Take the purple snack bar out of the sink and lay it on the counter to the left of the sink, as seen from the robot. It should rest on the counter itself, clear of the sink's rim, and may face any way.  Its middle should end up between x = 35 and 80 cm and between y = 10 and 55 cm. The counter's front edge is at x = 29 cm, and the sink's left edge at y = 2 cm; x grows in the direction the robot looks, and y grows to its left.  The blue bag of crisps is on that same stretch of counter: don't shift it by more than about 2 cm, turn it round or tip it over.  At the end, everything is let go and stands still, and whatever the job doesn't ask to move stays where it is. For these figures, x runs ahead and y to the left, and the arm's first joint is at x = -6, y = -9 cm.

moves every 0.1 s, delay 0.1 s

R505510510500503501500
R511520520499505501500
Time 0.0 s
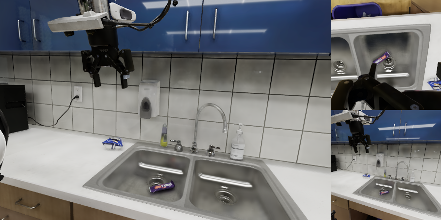C509 R460506371509597521405502531088e406456247

R516529529499508502500
R516527527498508502500
R519529529497509502500
R521529531498510502500
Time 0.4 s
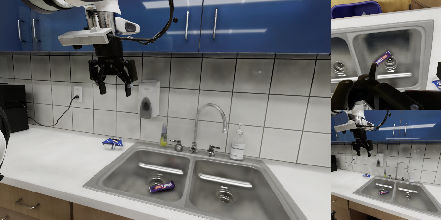C509 R463513377509597520407501536088e408452252

R523530534498511502500
R520524528498509502500
R521524529498509502500
R522524532498510502500
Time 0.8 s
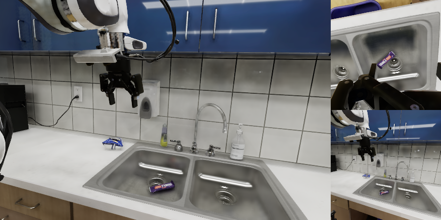C509 R467523386509598518410501543088e412445264

R523527535499511502500
R520523530499510502500
R520525532498510503500
R521526533498510503500
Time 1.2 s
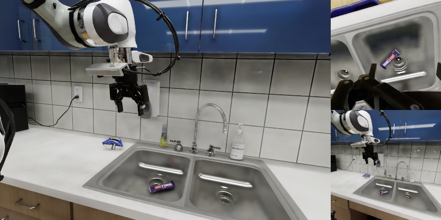C509 R471530392510598516413501549088e415441274

R522529537498511503500
R520524531499509502500
R520527532499510502500
R520528534499510502500
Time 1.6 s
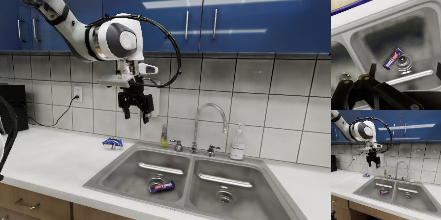C509 R476538400509599514417500555088e420438287

R521531536499511503500
R519525531499509503500
R520528532499509503500
R520529534499510502500
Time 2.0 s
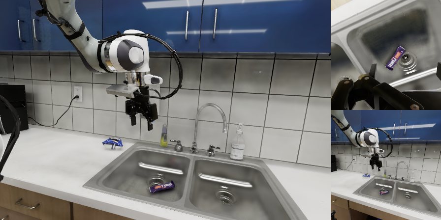C509 R480546407508599512421499562088e424438299

R521532536499511502500
R518527531499510502500
R518529532499510502500
R519531534499510502500
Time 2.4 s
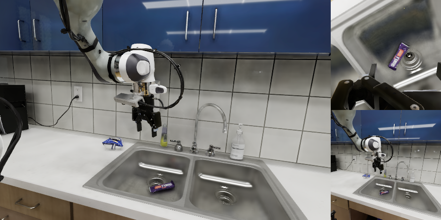C509 R484555414508599509426499568088e429440312

R520534536499511503500
R518529531499509502500
R518531532499509502500
R519533533500510502500
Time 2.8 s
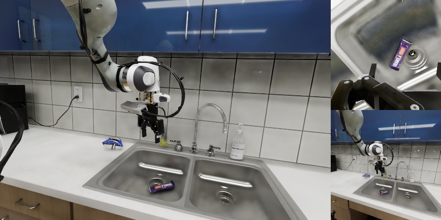C509 R488564421507600507432500573088e433443323

R519535535500511503500
R517530530500509502500
R518532531500509502500
R518534532500510502500
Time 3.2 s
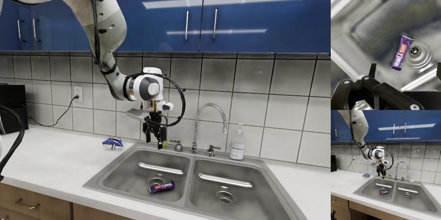C509 R491573428506600505437500578088e437449334

R519537533500511503500
R516531529500510502500
R517534529500510502500
R516537529500510502500
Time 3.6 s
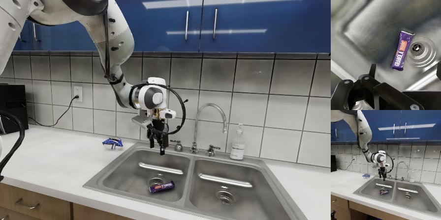C509 R495583434505600503443500582088e441456343

R517540531500511503500
R515534527500509502500
R515537526500509502500
R514539525500510502500
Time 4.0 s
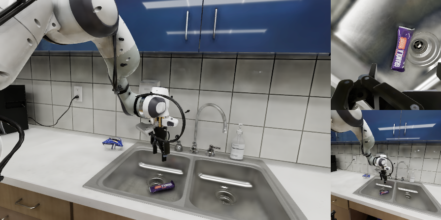C509 R498594440504600501450501587088e445465353

R514541525500511503500
R513535523500510503500
R511533519500509502500
R509529516500508502500
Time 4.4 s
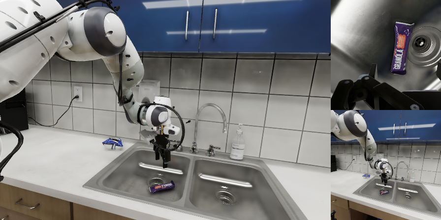C509 R501605445503600500457501590088e448474359

R507525513500507502500
R506522512500507502500
R506518510500506502500
R505514509500505502500
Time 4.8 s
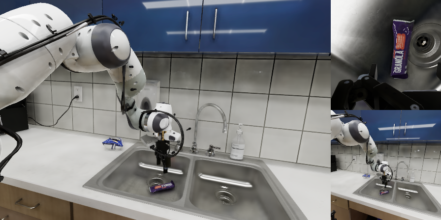C509 R502612446502600499461501592088e449480362

R505512508500505502500
R504510507501505502500
R504510507500505502500
R504510506500505502500
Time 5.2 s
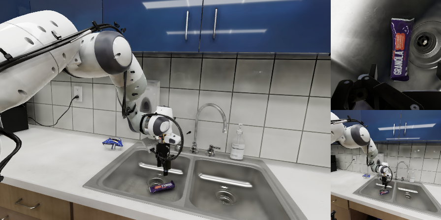C509 R502615447502600499463502593088e450483364

R504508506500504502500
R503506505500504502500
R503503505501503502500
R502501504501503502500
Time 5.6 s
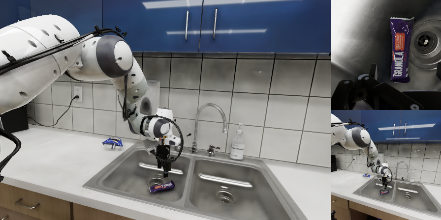C509 R503618448502600499464502593088e450485364

R502500504501503502500
R502500504501503502500
R501500504
R500500502
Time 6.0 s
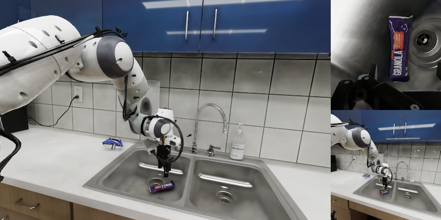C509 R503618448501600500466501594088e451486365

R498501501
R498500500
hold
hold
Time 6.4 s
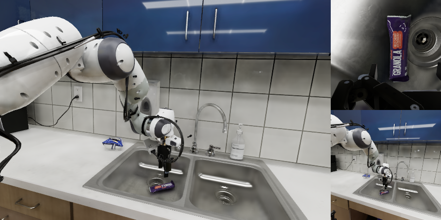C509 R503618449500600500467500594088e451486365

hold
hold
R499515499499499500500
R499530499
R498543499499498500500
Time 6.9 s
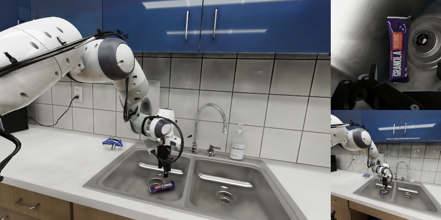C509 R503619449500600499467501594088e451487365

R500537500
R503538503
R505537506502498498500
R505530507503498498500
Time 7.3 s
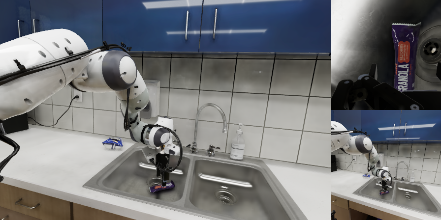C509 R501630447498600497466503594088e452494367

R505525507503499498500
R505515507503499499460
R505507506502499499460
R504502506502499499460
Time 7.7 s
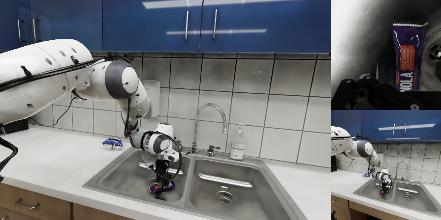C509 R502637447498600497466502594080e453499369

R504500505502498498460
R502500504502498499460
R502501503502498499460
R502501503502498499460
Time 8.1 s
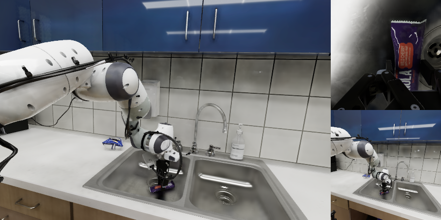C509 R502637448499600498466502594043e454500369

R502501502501498499462
R501502500501499499471
R501502500500499499471
R500502499500499500471
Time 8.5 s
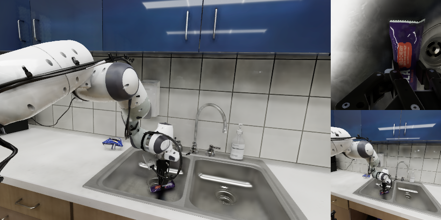C509 R502637449499600499466501594029e454500369

R500502499
R500501498
R500501498
R500501498
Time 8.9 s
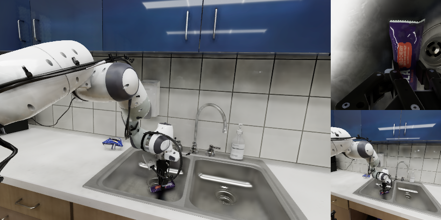C509 R503637449499600499465501594029e454500368

R498481498
R496461498
R490442498
R483427496
R473420492
R465419488497501501490
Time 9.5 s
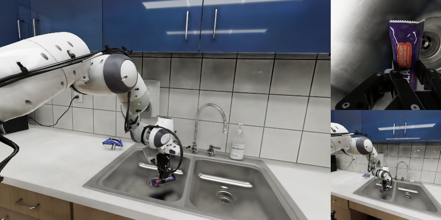C509 R502624452500600502464498593029e451491366

R458423485497501500490
R455427482496502500490
R453432480496503500490
R452434480496503499490
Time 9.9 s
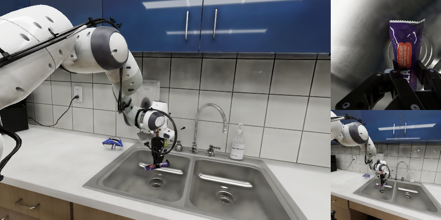C509 R492608453499600503463497593029e446479362

R465451479496503499490
R479467479496503499490
R492481479495503498490
R499489481495503498490
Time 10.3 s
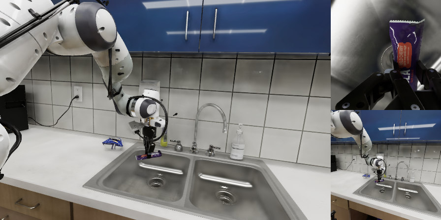C509 R482596453498600503463497593029e440469358

R501491484496503498490
R499490486496503498490
R498490490497502498490
R497490493
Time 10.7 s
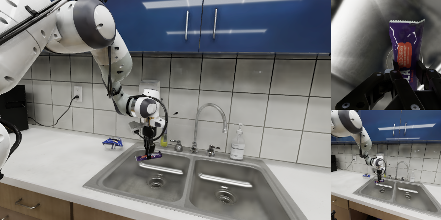C509 R482595450499600500464499593029e440468357

R498494496
R499498498
hold
R502503501
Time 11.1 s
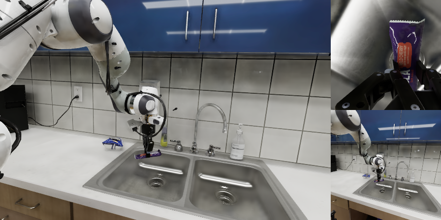C509 R481592448500600499465501594029e438466355

R502502502
R501502503
R501502503
R501502503
R501502503
R501502503
R501502503
R501502503
R501502503
R501501503
R501501503
R501500503
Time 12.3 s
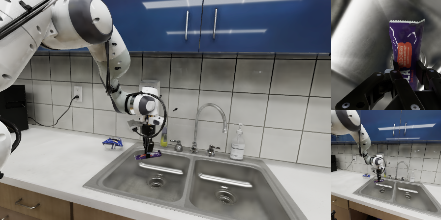C509 R482593448500600499465501594029e439466356

R501500502
hold
hold
R485497500
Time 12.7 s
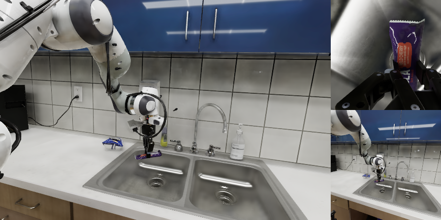C509 R482593448500600499465501594029e438466356

R471494500
R458491499
R449490497
R445488493
R445488490
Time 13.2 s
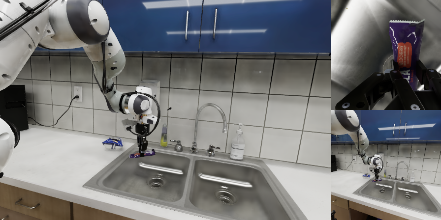C509 R470593451500600499464501593029e434465356

R447488488
R448489487
R449491487
R449492487
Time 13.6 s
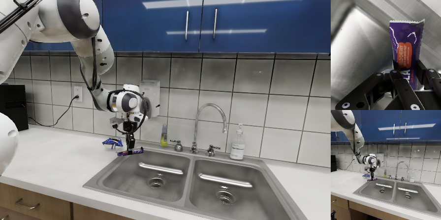C509 R456591451500600499463501593029e429463354

R449494488
R450494488
R450495488
R451496488
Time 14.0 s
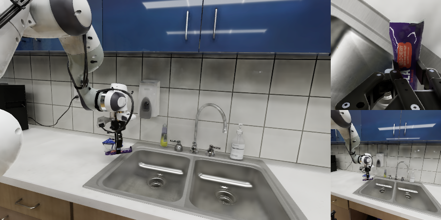C509 R439591451500600499463501593029e424461353

R451497488
R451499489
R452500489
R452501489
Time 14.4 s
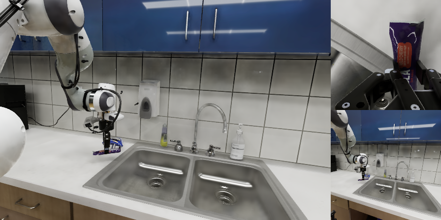C509 R426592451500600499463501593029e419460353

R453505490
R454508490
R455511491
R460521492
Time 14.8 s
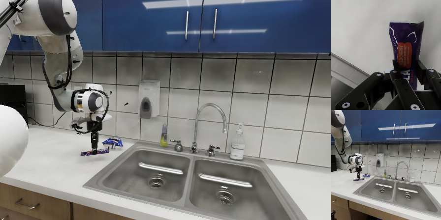C509 R411593450499600499463501593029e415461353

R464530494
R470534495
R481530496
R491523498
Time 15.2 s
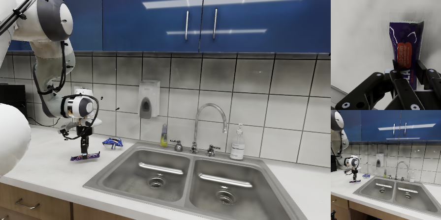C509 R400601448499600499463501593029e411463355

R497513500501502500528
R500505501501502500528
R500501501501502500528
R500501500501502500521
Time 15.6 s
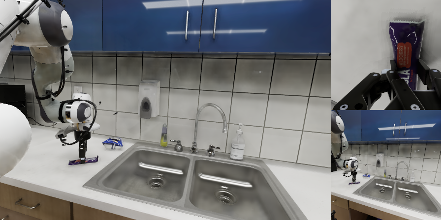C509 R399605448500600499463501593040e409466357

R500501499500502500512
hold
R500501498
hold
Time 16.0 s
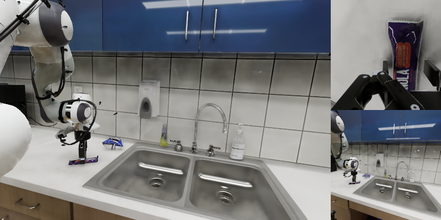C509 R399605448500600500464500593057e409466357

hold
hold
hold
hold
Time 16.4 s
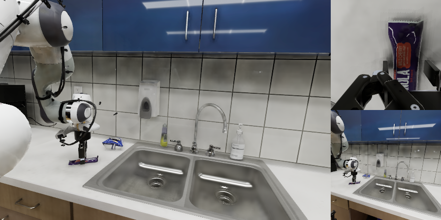C509 R399605448500600499465500594057e409466357

hold
R500478499500500500531
R500455499500500500531
R500433499500500500528
R501418496499500500519
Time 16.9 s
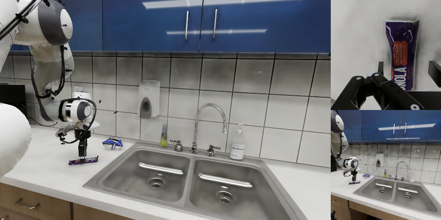C509 R398599450499600501465499594077e410463354

R501435493499500500510
R502458491
R503482490
R504497489497500499500
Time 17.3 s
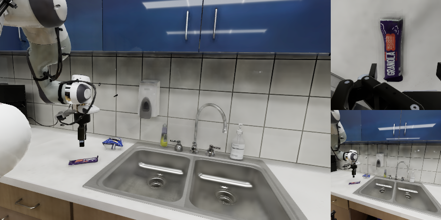C509 R397583451499600502465498594087e411457348

R504501490497500499500
R503499493
R502497497
R500496499
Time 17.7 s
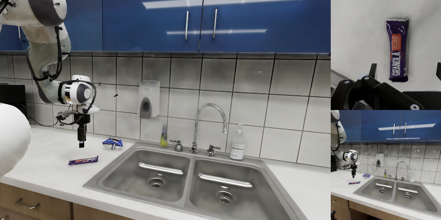C509 R399584448499600500465500594087e411456347

R499495499
R499496500
R499497500
hold
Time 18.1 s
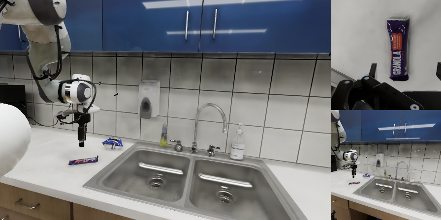C509 R399583448499600500465500594087e411456347

hold
hold
hold
hold
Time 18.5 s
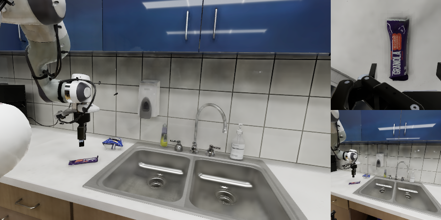C509 R398582448500600500465500594087e411456347

hold
hold
hold
hold
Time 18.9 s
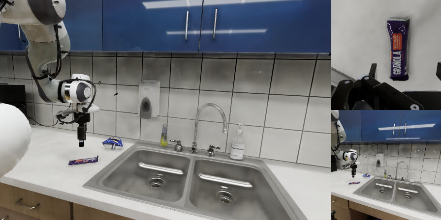C509 R399582448500600499465500594087e411456347

hold
hold
hold
hold
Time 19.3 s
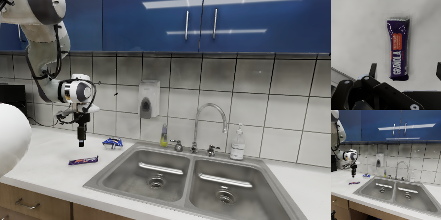C509 R399582448500600499465500594087e411456347

hold
hold
hold
hold
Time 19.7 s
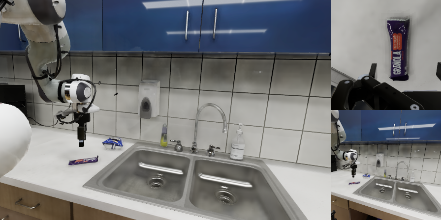C509 R399582448500600499465500594087e411456347

done
